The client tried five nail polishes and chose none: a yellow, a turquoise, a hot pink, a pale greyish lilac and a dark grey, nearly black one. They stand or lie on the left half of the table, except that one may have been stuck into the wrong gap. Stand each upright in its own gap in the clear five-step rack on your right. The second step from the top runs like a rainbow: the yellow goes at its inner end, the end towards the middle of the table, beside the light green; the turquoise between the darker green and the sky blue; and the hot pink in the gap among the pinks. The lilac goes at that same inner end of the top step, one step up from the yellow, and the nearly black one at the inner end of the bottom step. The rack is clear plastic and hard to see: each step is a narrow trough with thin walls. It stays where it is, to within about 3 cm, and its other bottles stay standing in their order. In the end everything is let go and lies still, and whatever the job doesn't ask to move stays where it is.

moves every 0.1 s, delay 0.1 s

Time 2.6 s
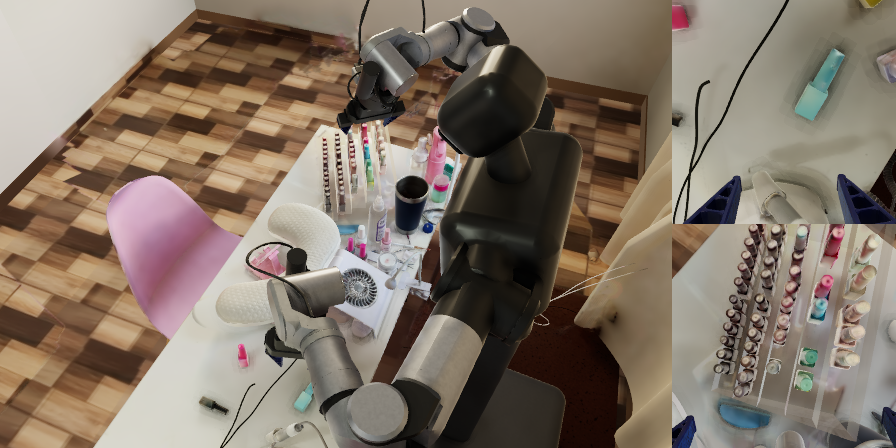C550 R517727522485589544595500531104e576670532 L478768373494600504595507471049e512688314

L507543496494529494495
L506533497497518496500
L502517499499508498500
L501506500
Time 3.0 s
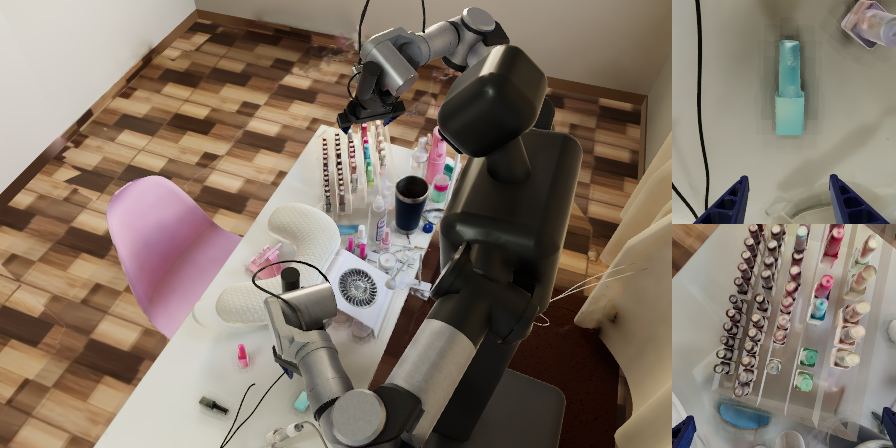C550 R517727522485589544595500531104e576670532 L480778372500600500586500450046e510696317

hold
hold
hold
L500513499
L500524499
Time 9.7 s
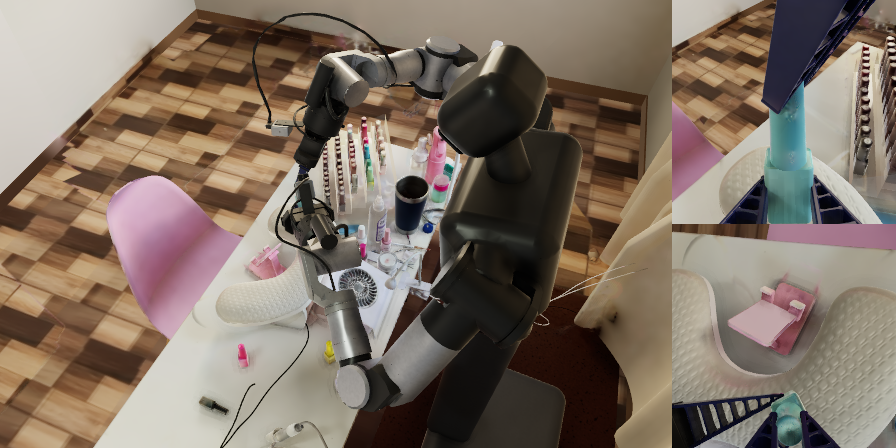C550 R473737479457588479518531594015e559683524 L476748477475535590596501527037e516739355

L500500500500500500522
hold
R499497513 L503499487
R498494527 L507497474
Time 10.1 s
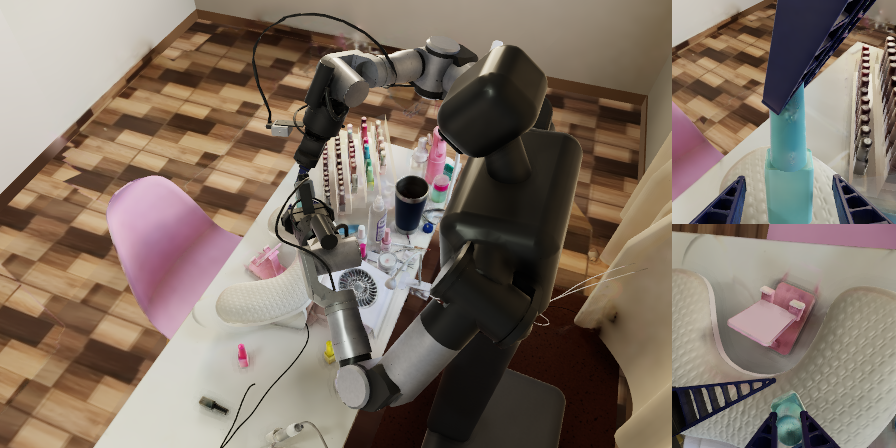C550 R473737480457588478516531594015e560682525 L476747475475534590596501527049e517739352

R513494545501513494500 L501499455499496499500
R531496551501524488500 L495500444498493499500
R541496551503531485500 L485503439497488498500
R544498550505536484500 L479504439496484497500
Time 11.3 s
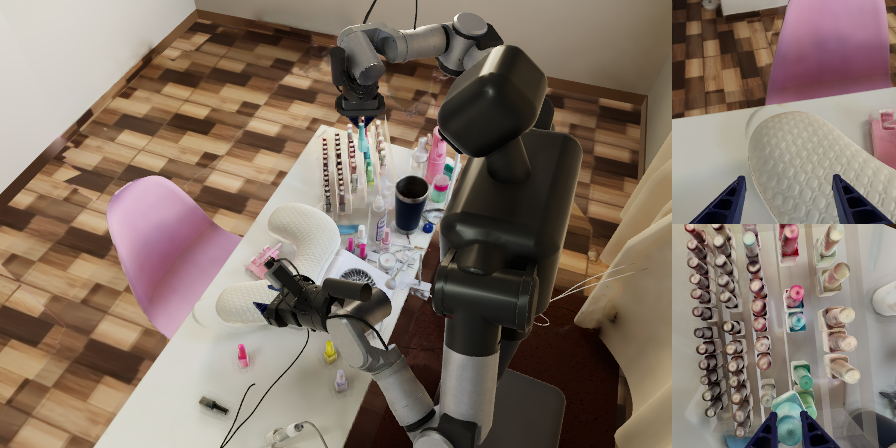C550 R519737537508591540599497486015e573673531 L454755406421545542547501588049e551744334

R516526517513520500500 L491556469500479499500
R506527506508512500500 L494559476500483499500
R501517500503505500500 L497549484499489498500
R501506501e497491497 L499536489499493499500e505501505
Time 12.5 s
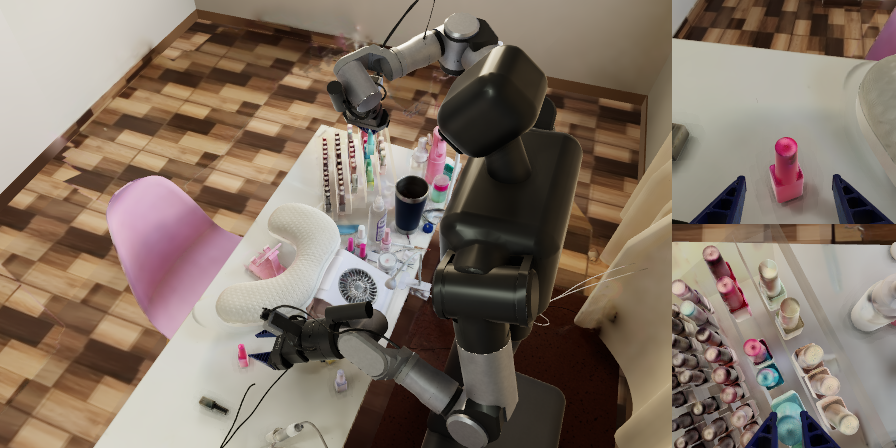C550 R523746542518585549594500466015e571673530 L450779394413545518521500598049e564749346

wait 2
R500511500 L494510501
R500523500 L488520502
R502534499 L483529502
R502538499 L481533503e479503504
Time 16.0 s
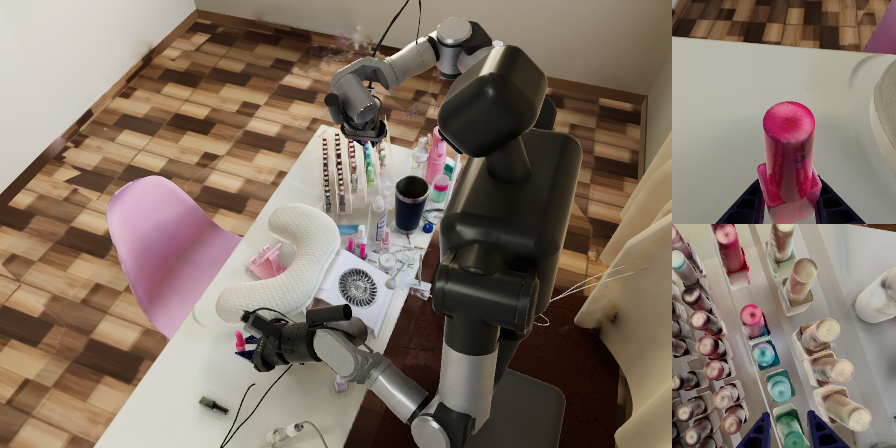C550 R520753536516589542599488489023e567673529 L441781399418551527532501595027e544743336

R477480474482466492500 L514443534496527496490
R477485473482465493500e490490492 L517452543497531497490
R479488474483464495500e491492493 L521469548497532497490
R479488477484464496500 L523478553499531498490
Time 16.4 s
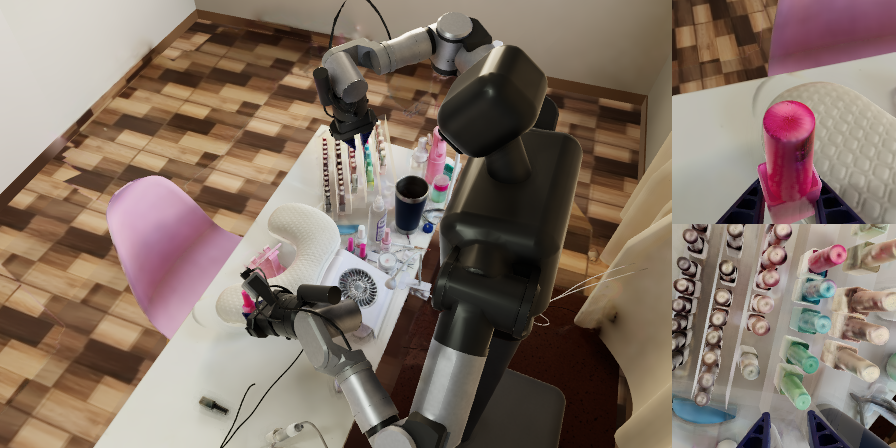C550 R511746523509597522584481551023e564670526 L451762419444558559573501569027e523726324

R480489476485463498504 L524485554500531498490e463476508
R480488476485463500500 L523486554501531499490e464480515
R481489476485462502500 L522485555503531500490
R481490477486462503500 L523485555504531501490
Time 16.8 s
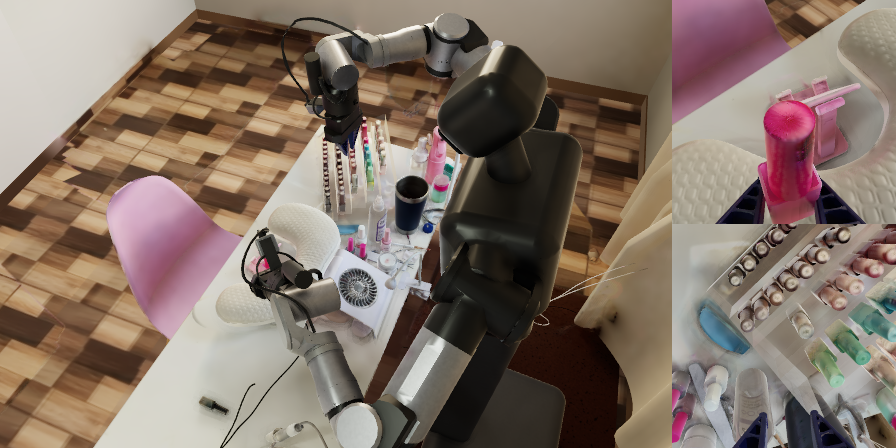C550 R504743514503600505547494588026e562670525 L461758439474558577594499533027e510719329

R482491477487463505500 L523485555506528501490
R482490476487463507500 L525486558507527501490
R482490476488462509500 L525487556507524501490
R482490476488462511500 L523486555507520501490
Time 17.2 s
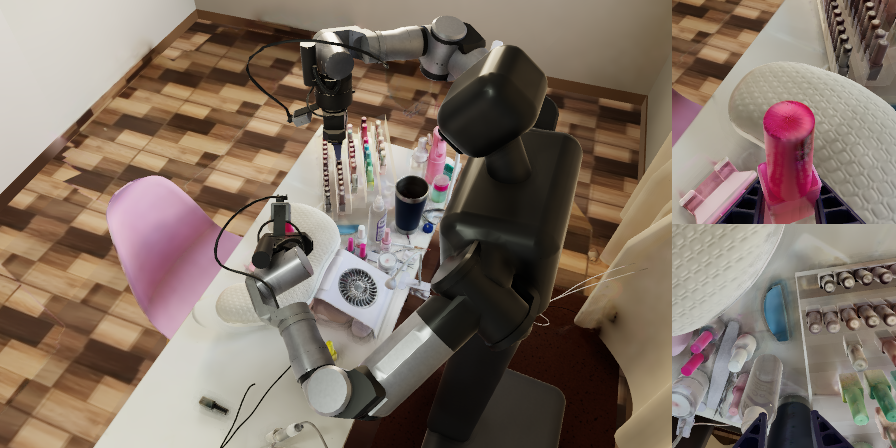C550 R497738503496599484484515598026e560671524 L473751465509549587599500490027e500719346

R481490475489463513506 L517490542505514500490
R480489475489464514506 L513492530503509500490
R480488472490464516505 L505497514501503500490
R479488472491465518500 L502498505e502505506
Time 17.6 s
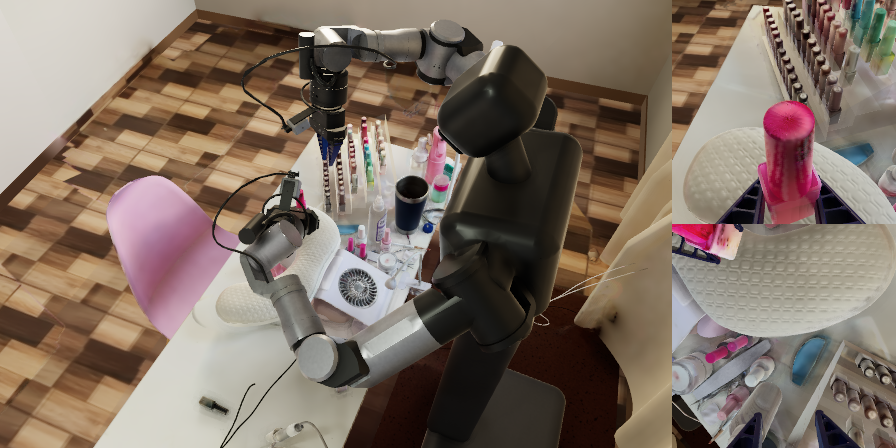C550 R490733492489593466432518571032e558674523 L478749475519546587598501479027e497721358

R478488470492466519500 Le503505502
R477487469493468519500
R481488473494477515500
R485490478496485511500
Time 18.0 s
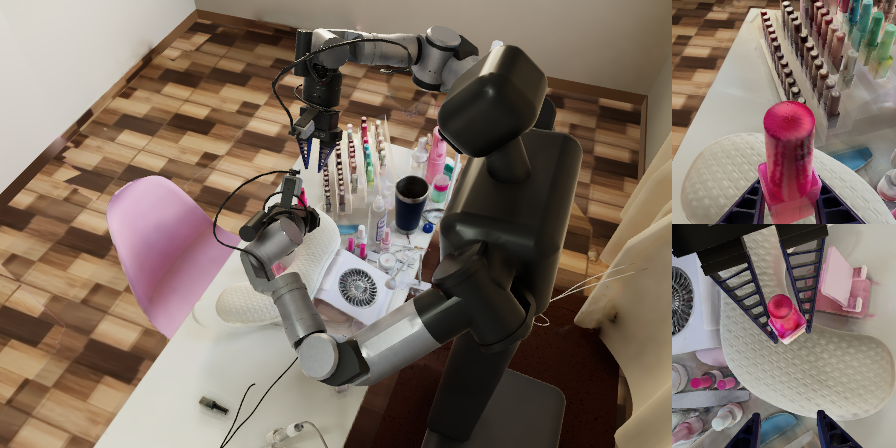C550 R483729482485587453408504539033e556676522 L478749475519546587598501479027e498721359

R491495489498492506500
R496498496499498502500
hold
hold
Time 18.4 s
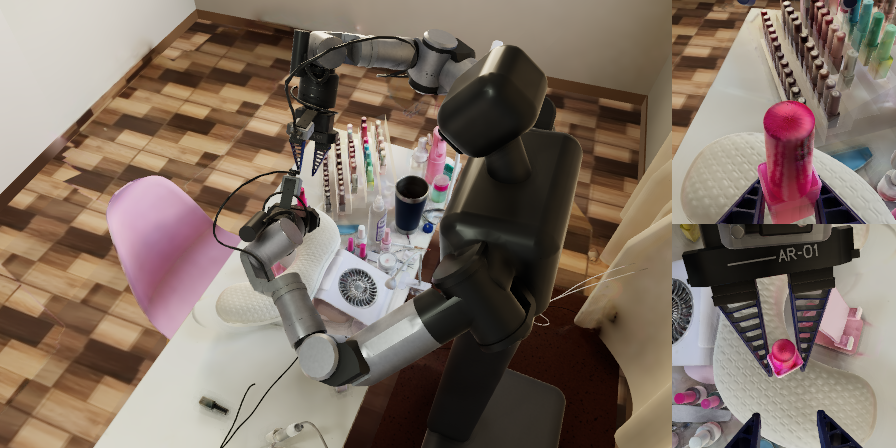C550 R481728479484586451405500532033e555677520 L478749475518546587598501479027e498721359

hold
R497505492
R496511484499500500500
R496515480
R496515482
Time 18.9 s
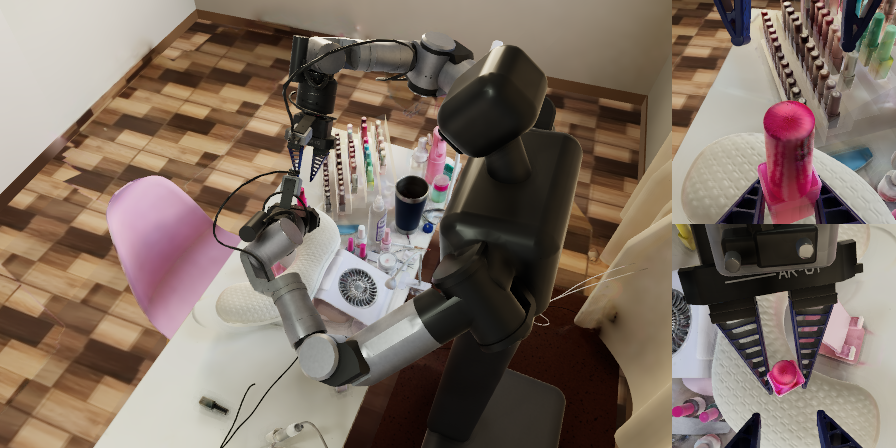C550 R480731474483585450406501533033e554679519 L478749475518546587598501479027e498721359

R496513485
R497511487e493512494
R498506493500499500494e495510496
R500501495499499500494
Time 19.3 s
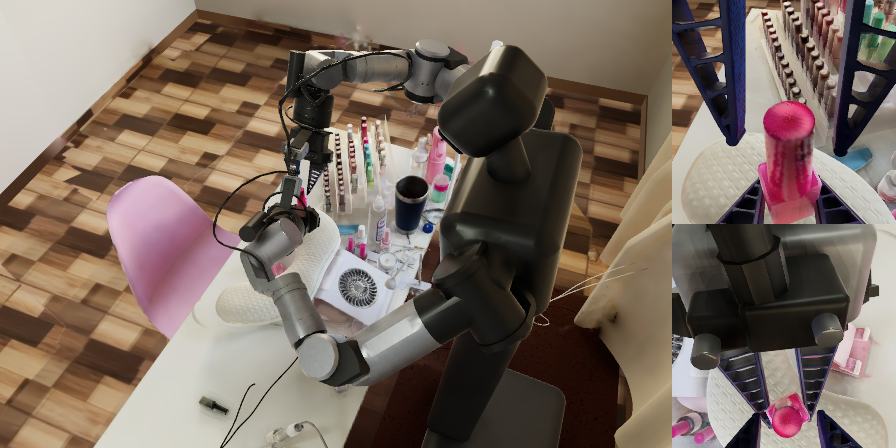C550 R478736469484585450405501532031e552682518 L478749475518546587598501479027e498722359

R500500500500500500487
R500500500500500500487
R500500500500500500487
R500500500500500500490
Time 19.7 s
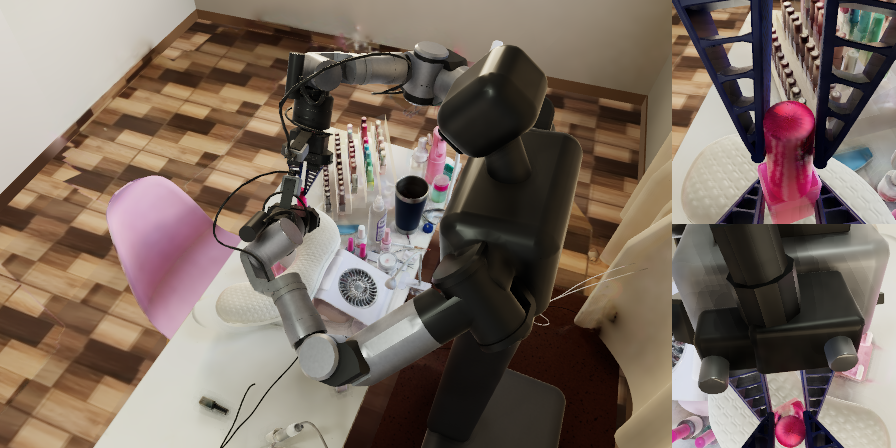C550 R478736469484585450405501532016e551683517 L478749475518546587598501479027e498722359

R500500500500500500491
R500500500500500500494
R500500500500500500495 L500500500500500500524
R500500500500500500504 L500500499500500500524
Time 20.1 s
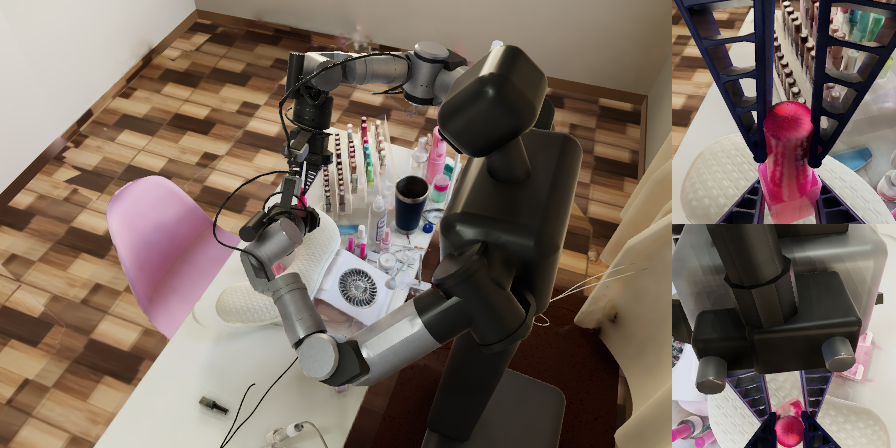C550 R478736469484585450405501532015e551683517 L478749475518546587598501479029e498722359

L500500499500500500520
hold
R503497512 L497498487
R507494525 L495496475
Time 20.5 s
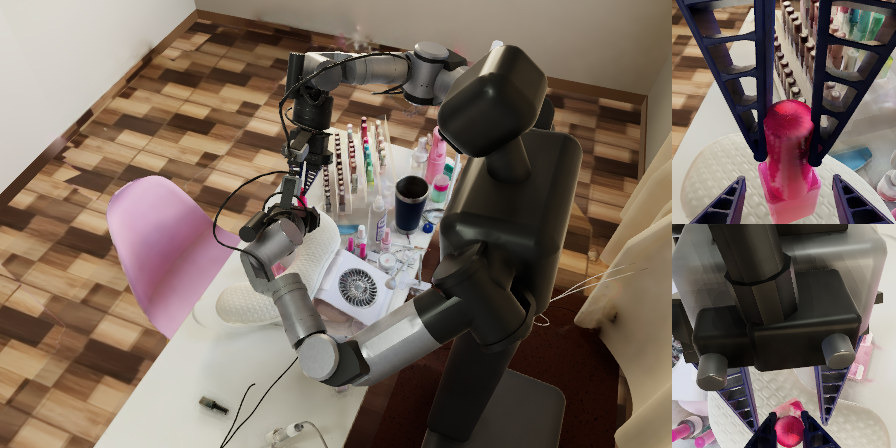C550 R479735470484585450405501531015e552682518 L477748474519546587598500479049e499721355

R514495543502512492500 L498500458500498500500
R521497552505523484500 L505503447499496500500
R523498553507531481500 L513511442498491500500
R522499549508534480500e507489505 L520513444498487500500e541500438
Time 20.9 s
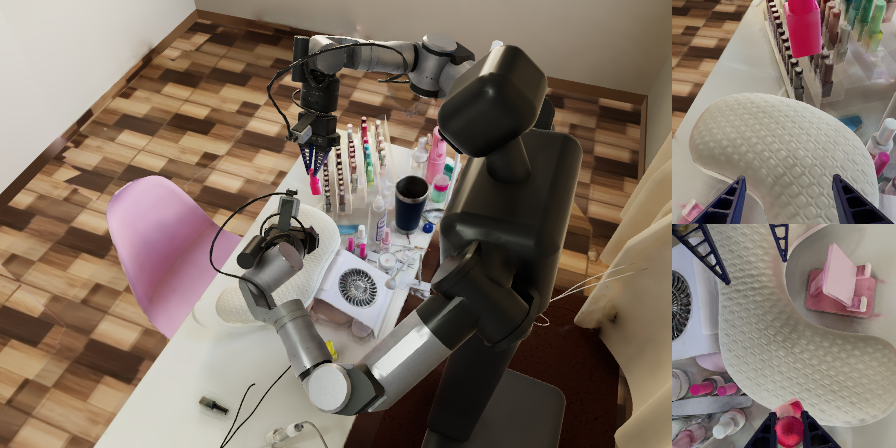C550 R486734489487590458420515558015e556679522 L477749454511547588599500487049e506720338

R521501545509535481500e505490503 L525517444498486500500e549496439
R519500542510536483500 L524515444498485500500
R519499541511537485500 L524517443498483500500
R518499539511537487500 L525516444499482500500
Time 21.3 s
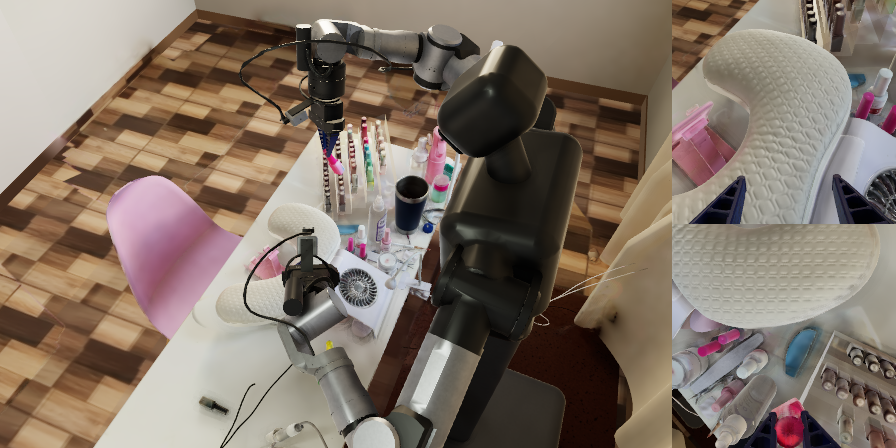C550 R495735508495597478473520594015e559674523 L487757428487549586599501514049e530714313

R518499538512538489500 L525516444499481499500
R518500537512538490500 L524516443500481499500
R518500536513537492500 L524516443501481500500
R517500536514538493500 L523518442500480500500e570463490
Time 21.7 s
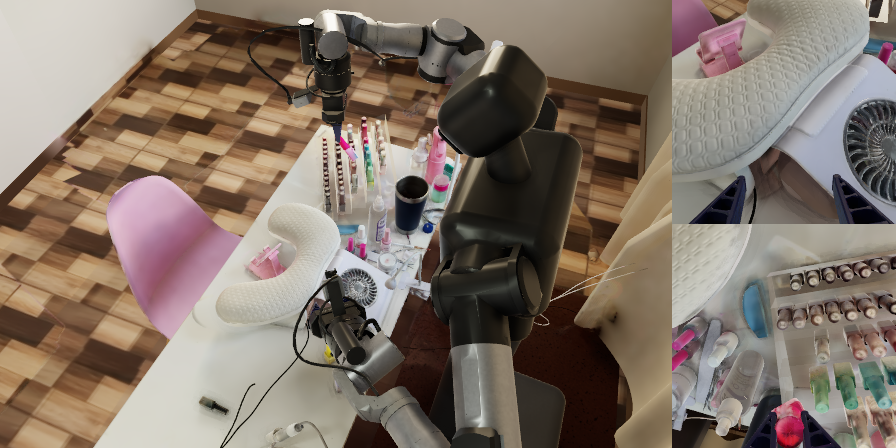C550 R501735521501600494524505597015e561671524 L494762407467548581593501537049e551703302

R517499536514538496500e509486503 L522521442500481499500e531446491
R517499536515538498500e510486503 L522523443501483500500
R519498538516538499500 L523531448501486499500
R518499536516537500500 L522535451501487499500e487488498
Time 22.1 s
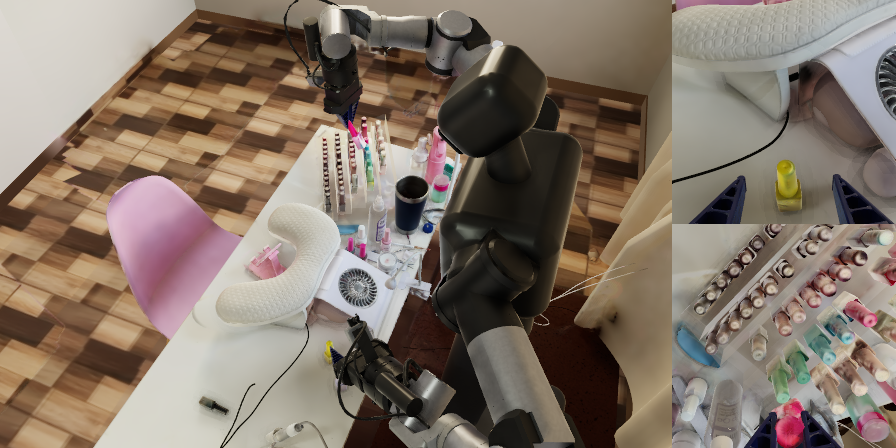C550 R509735538508598515577484562015e565667526 L503772383445545570579501561049e562688299

R519499538517537503500 L516529464500491499500e491500499
R520500538517536505500 L511523475499495499500
R520500540518535507500 L504510489
R521501541518535507500 L502504496
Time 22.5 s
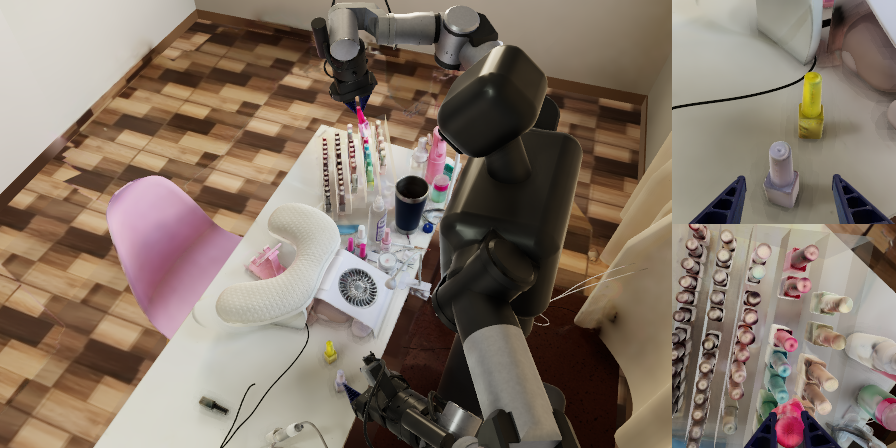C550 R516735553513594532597482514015e569666528 L507779374441546566575501566049e561687299

R518513534518533509500
R514524527518531510500e508502504
R509529513513521507500e502504502
R505525506509513504500
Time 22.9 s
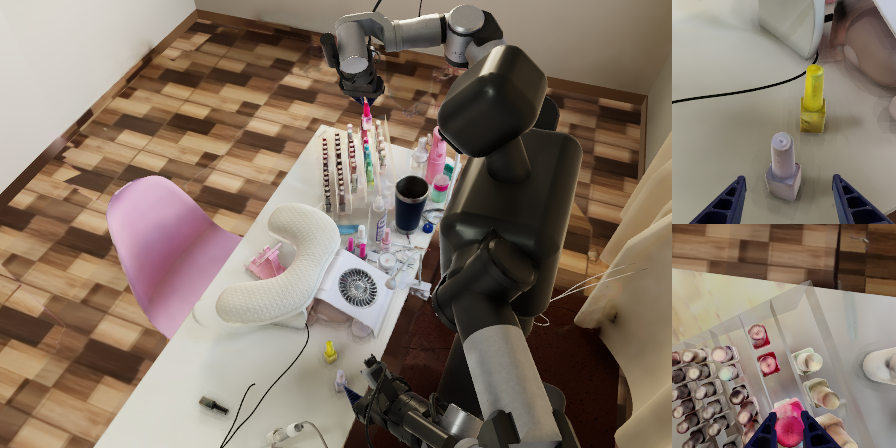C550 R522742564519587547595497468015e572667530 L507779374441546566575501566049e561687299

R501515500504506502500
R501506499
hold
hold
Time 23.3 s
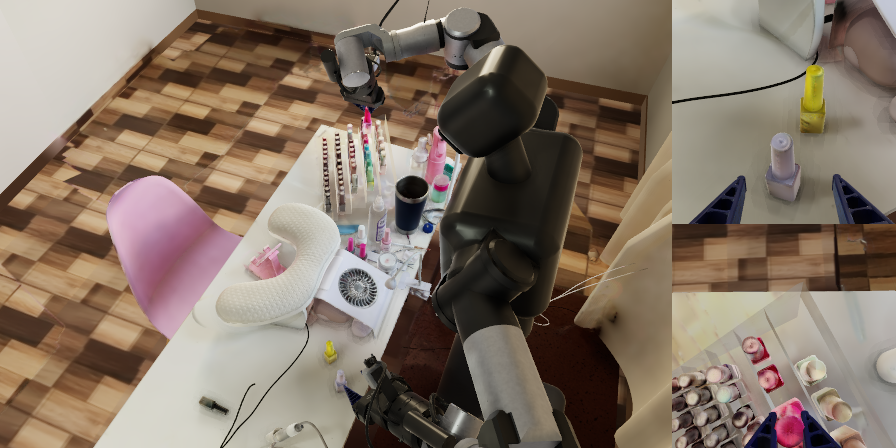C550 R522746564520585548593499463015e572669530 L507779374441546566575501566049e561689299

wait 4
R500512501 L495510504
R501524501 L491520508
R502534500 L487528511
R501536500 L485533512
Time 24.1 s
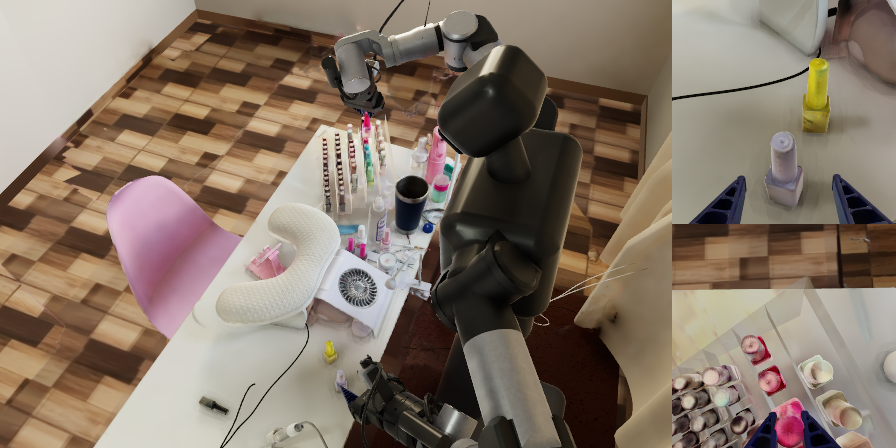C550 R522753565519585549593500463015e571672530 L504786377441546566575501566049e561696300

R501534499 L487531511
R502529500 L491526509
R501520500 L494522507
R501514501 L495520506
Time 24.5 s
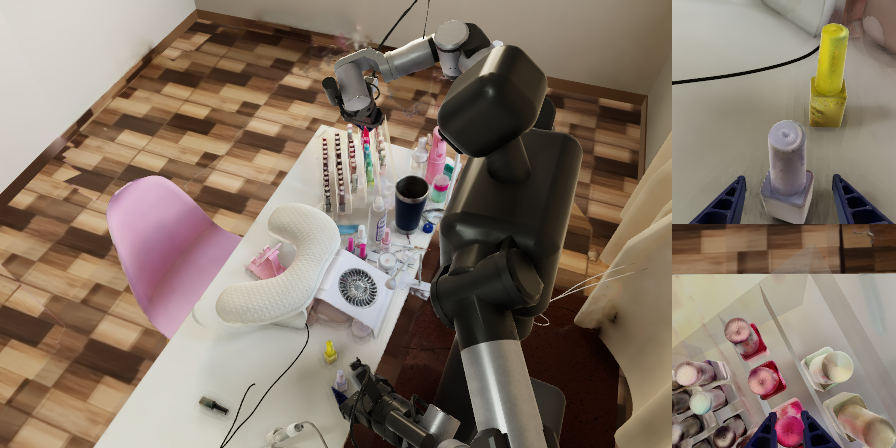C550 R522765564519585548593500463015e569677530 L499797381441545566575501566049e561708303

R500507500 L497512503
R501502500 L499504501
hold
hold
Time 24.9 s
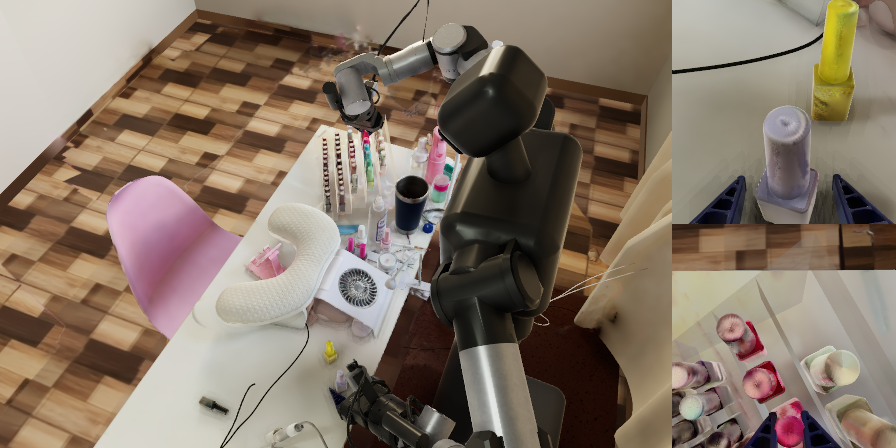C550 R522767564519585548593500463015e569678530 L498800382441546566575501566049e560711304

R500500500500500500514 L500501500500500500460
R500501500500500500508 L500501500500500500460
L500501500500500500464
L500501500500500500472
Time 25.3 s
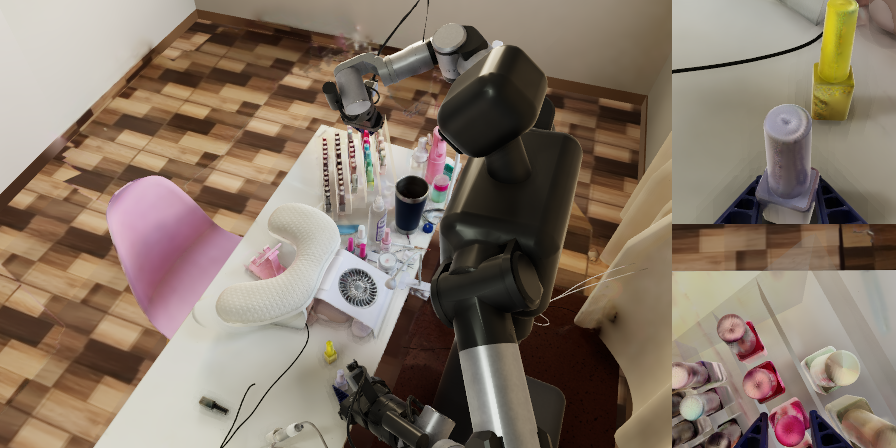C550 R522767565519585549593500463023e569678530 L498800382441546566575501566029e560711304

L500500499500500500472
L501500499500500500472
R499487500 L501488499
R499473499 L500475500
R492462487496492499500 L498460505500501500490
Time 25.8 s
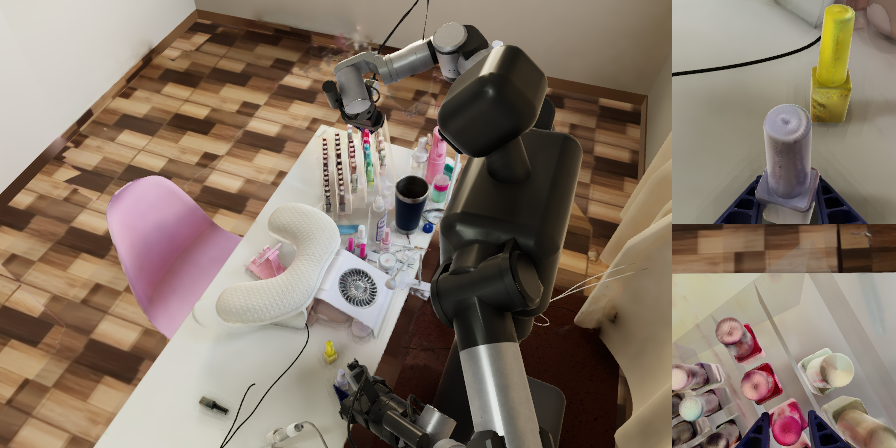C550 R522760564520585548594498465023e570675530 L499794382441546566575501566029e561705303

R487461474491484497500 L498452508500503500490
R480466460486473495500 L496444516500507500490
R477473453483465494500 L495442523499511499490
R477480452483461496500 L492446535499514500490
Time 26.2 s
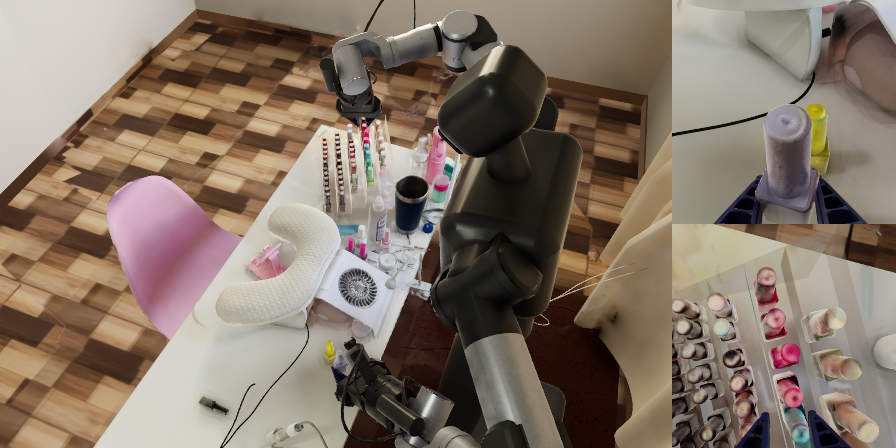C550 R516750550511592537599488501023e571669530 L497776387448548571581500559029e562698300

R478484455484460498500 L491453543499516500490
R479487457486460499500 L487464552499517501490e483536506
R479487458487460501500e501503501 L483474558500518502490e456544510
R480487458488459503505e503505503 L483481561501518502490
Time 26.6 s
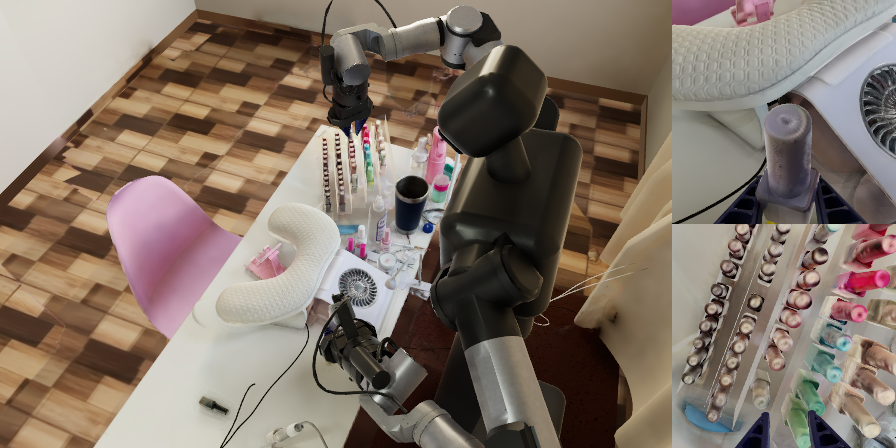C550 R507744531496598519580492559023e571667529 L493762407467550580593501538029e554704303

R483489458489459504505 L485485561501518500490
R482489459491458507505 L485486561500518501490
R482489461492459509500 L485486561500518501490
R482488459494459511500 L485486562502517500490
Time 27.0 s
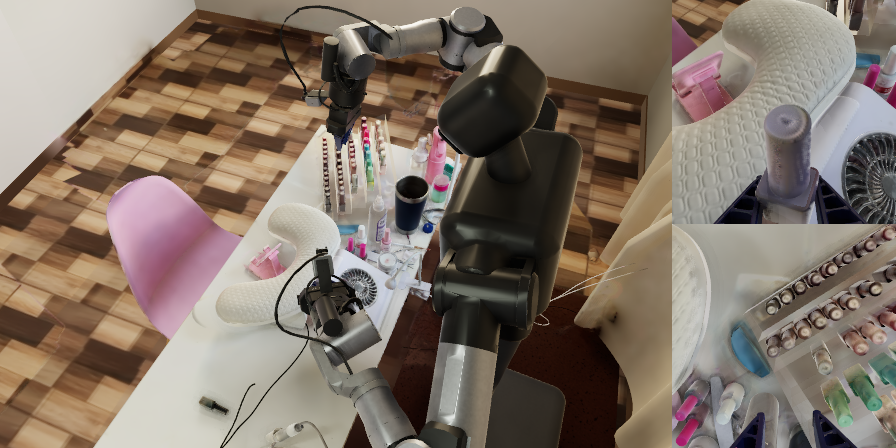C550 R499740514482598499531507595029e572669530 L488757432489550586599500513029e528717315

R482488459495460512500 L484487561502517501490
R482487455497460514500e500511502 L485488561502515501490
R481487453498460516500e498514502 L485487561502514500490
R479486448499462518506 L486488558502513500490
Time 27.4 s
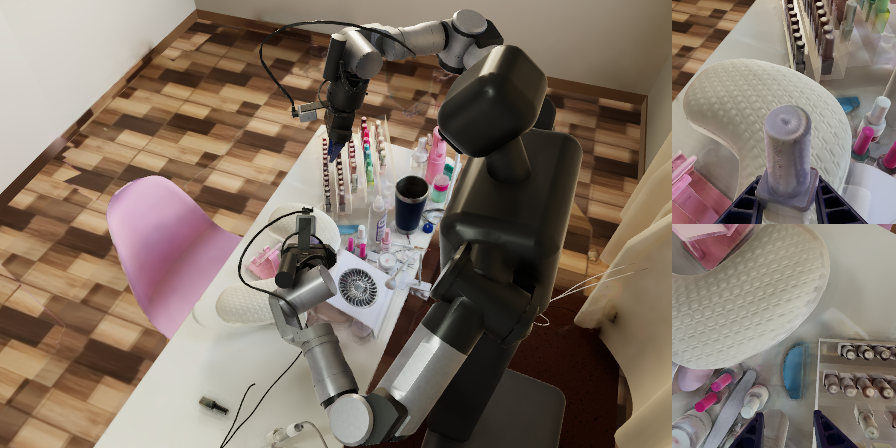C550 R492734496469593480470511595029e572672530 L483753456508548588600500490029e508723337

R478485448500465518506 L484488555502511500490
R483488457500474514500 L488491542501507500490
R487491469500484509500 L491493530501504500490
R494496485500493505500 L496497515
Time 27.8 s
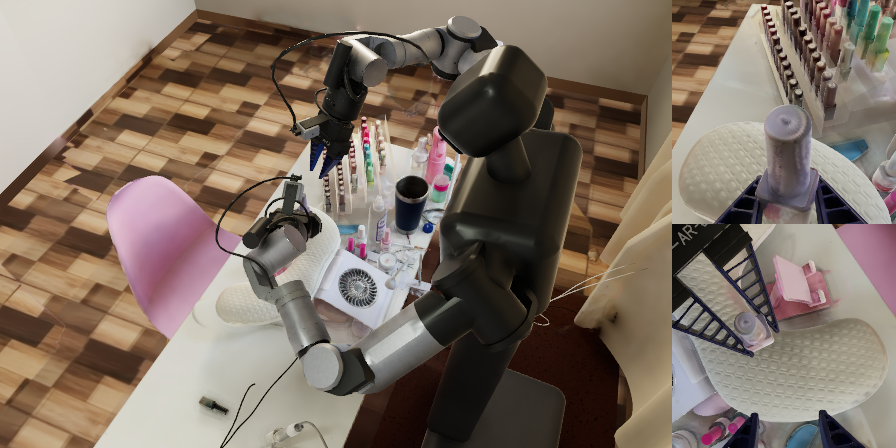C550 R485730478461586466435501576035e569675530 L478749475518546587598501479029e499723357

R498497494 L499498505
hold
hold
hold
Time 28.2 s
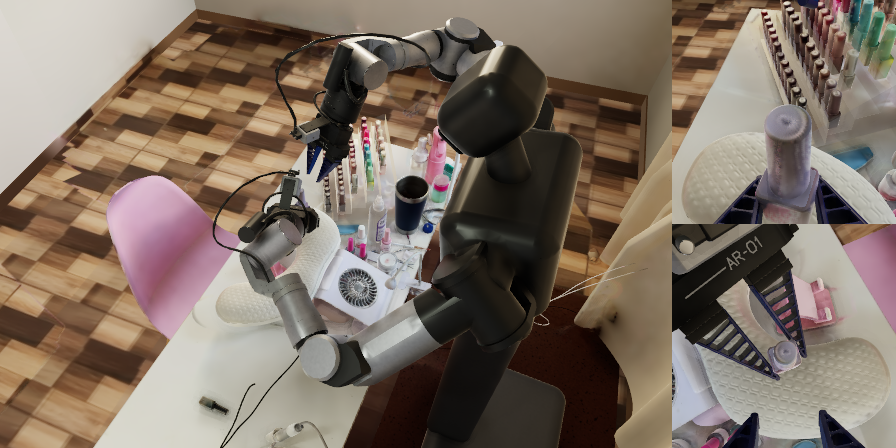C550 R484729477460585465434500576035e567676529 L477749475519546587598501479029e498723359

R494505495500498500500
R488512490500497499500
R486516487499497499500
R486514488
R488512490
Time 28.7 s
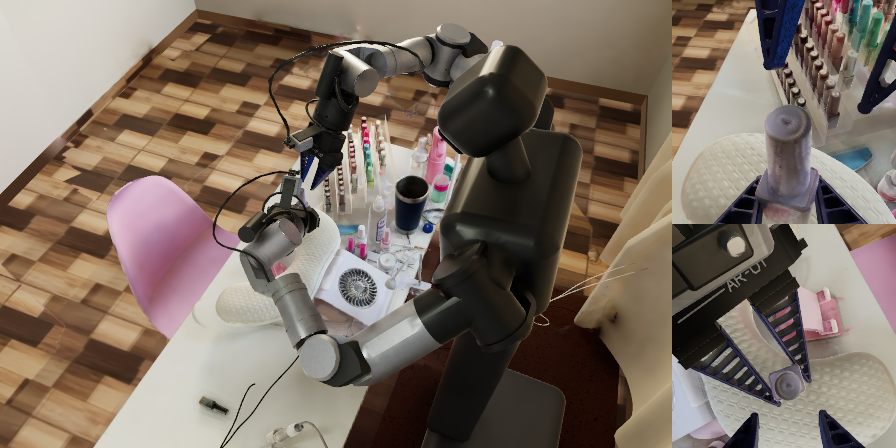C550 R479734473462585463432501573035e563678526 L478749475519546587598501479029e498723359

R491511491
R494506495500499499494
R498503498500499500494
R499500500500500500487
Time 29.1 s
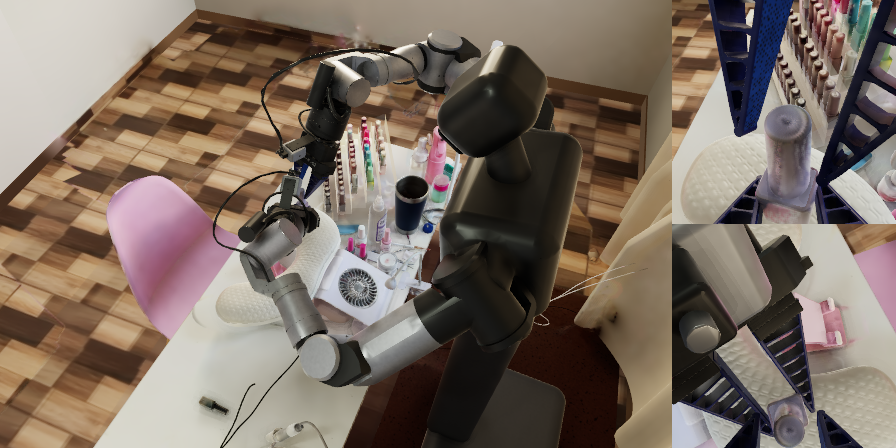C550 R477737470462585463431501572028e560680524 L478749475519546587598501478029e498723359

R500500500500500500487
R500501500500500500487
R501501500500500500489
R500501500500500500490
